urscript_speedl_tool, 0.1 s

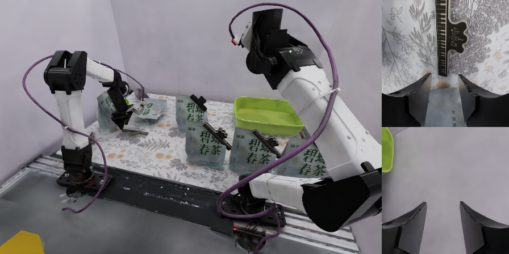R 290 140 535, 62 8 78, 33 -93 -17, 48. L -344 534 783, 26 96 -7, -21 -2 -98, 42. Camera 576, 0 57 82, 100 1 0

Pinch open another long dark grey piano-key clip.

speedl(in_tool([0.000, 0.000, 0.000, 0.00, 0.00, 0.00]), a=5) # right
rq_move(125) # right
speedl(in_tool([-0.004, -0.003, 0.021, -0.03, -0.03, 0.07]), a=5) # left
rq_move(141) # left
